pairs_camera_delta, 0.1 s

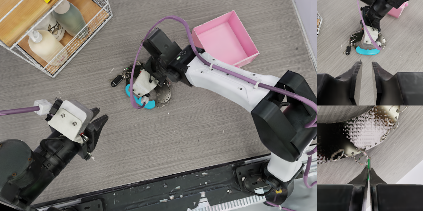R -13 -152 762, -41 -9 91, -73 -56 -39, 4. L -127 21 498, 52 -67 53, 83 55 -11, 16. Camera 764, 0 -18 -98

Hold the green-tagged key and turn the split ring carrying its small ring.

R: position x=+17 y=+19 z=+16 rotation rx=-3.9 ry=+4.5 rz=-1.3 grip=-4 | L: position x=+0 y=+0 z=+0 rotation rx=+0.1 ry=+0.0 rz=+0.0 grip=+1
